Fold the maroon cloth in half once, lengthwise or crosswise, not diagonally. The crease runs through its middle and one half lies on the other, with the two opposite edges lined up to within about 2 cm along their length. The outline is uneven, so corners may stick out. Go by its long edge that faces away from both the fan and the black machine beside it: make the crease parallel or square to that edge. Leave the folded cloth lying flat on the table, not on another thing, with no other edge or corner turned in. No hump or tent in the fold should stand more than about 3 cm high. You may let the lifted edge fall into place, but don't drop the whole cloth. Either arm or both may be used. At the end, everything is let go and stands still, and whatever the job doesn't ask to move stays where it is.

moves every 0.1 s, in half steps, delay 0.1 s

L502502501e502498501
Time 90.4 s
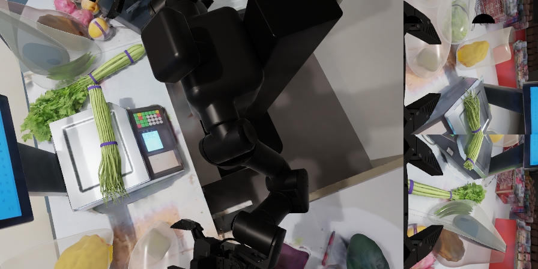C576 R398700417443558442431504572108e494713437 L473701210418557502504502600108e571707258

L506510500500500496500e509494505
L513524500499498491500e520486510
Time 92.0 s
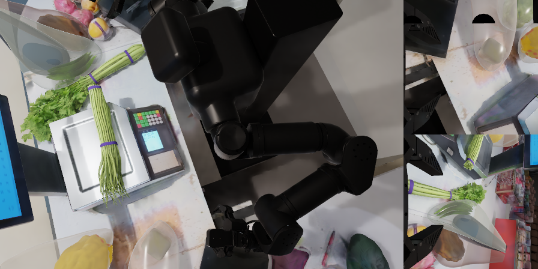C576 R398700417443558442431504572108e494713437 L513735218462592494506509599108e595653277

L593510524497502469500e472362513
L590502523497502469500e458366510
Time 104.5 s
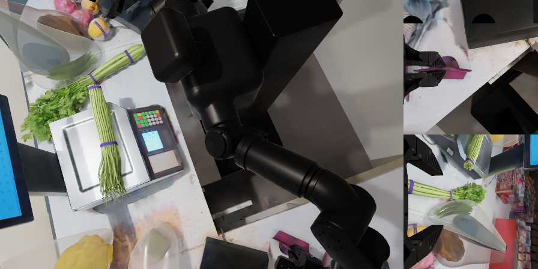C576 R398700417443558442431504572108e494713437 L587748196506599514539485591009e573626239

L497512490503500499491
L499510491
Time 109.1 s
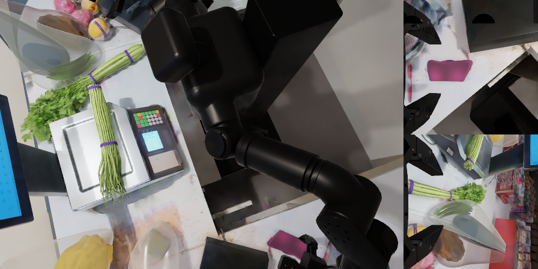C576 R398700417443558442431504572108e494713437 L587742195503600507539493592108e574621244

hold
hold
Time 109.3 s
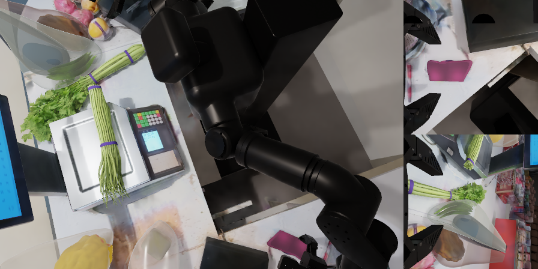C576 R398700417443558442431504572108e494713437 L587742195503600507539493592108e574621244

hold
hold
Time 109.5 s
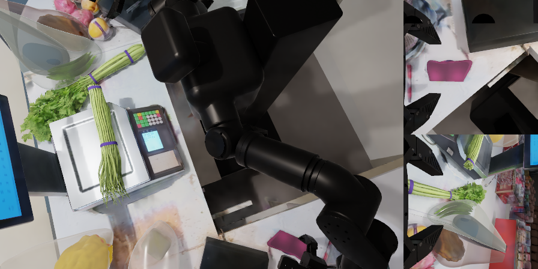C576 R398700417443558442431504572108e494713437 L587742195503600507539493592108e574621244

hold
hold
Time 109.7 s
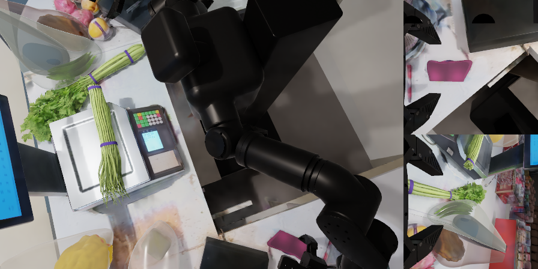C576 R398700417443558442431504572108e494713437 L587742195503600507539493592108e574621244

hold
hold
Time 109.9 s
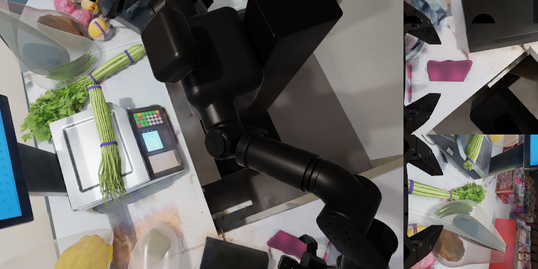C576 R398700417443558442431504572108e494713437 L587742195503600507539493592108e574621244

hold
hold
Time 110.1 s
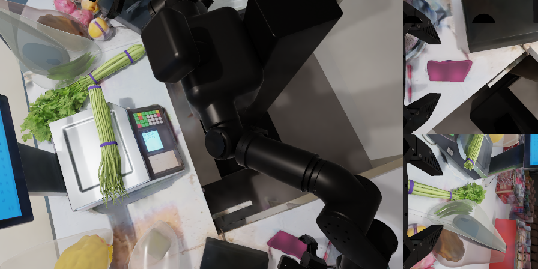C576 R398700417443558442431504572108e494713437 L587742195503600507539493592108e574621244

done
